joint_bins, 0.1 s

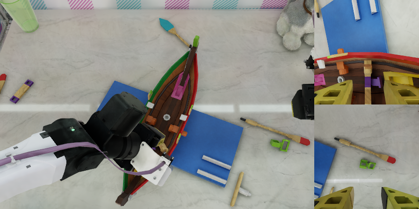R joints 0 78 72 -70 0 0, 272 -306 186, 23 0 -97, 0 -100 0, 29. L joints -48 80 49 -25 11 79, 210 26 113, 21 -53 -82, -71 50 -50, 33. Camera 12 2 714, 46 3 -89, 1 -100 -2

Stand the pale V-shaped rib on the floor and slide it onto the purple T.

128 128 128 128 128 128 81 129 131 127 135 131 129 93
